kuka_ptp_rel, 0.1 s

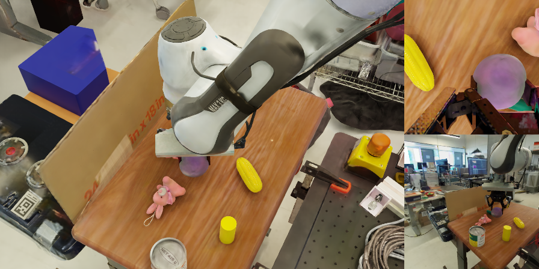R joints 7 31 -5 -120 2 150 57, 572 10 52, -3 -2 -100, 84 54 -3, 55. Camera 283 453 797, 32 -53 -78, -85 -52 0

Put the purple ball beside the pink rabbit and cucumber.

PTP_REL {A1 0.13, A2 0.17, A3 -0.04, A4 0.10, A5 0.10, A6 0.00, A7 0.22}
GRIP(14.1)
